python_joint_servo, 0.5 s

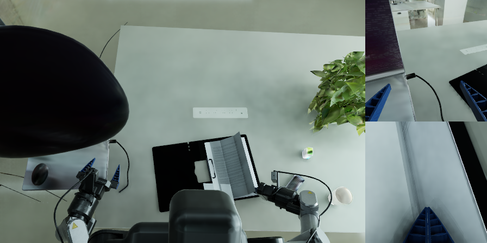R joints -12 -49 20 -44 47 -68 48, 317 -293 25, 40 77 -50, -12 -50 -86, 0. L joints 29 11 28 -132 -98 -45 -34, 342 320 255, 94 -23 -25, -24 -97 -2, 101. Camera -1 25 1364, 44 -1 -90, 2 -100 2
right.servo_j([-0.217, -0.847, 0.351, -0.773, 0.819, -1.194, 0.843])
right.gripper.move(0.000)
left.servo_j([0.509, 0.185, 0.492, -2.299, -1.706, -0.790, -0.601])
left.gripper.move(0.101)

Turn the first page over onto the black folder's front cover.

right.servo_j([-0.147, -0.886, 0.355, -0.952, 0.797, -1.147, 0.977])
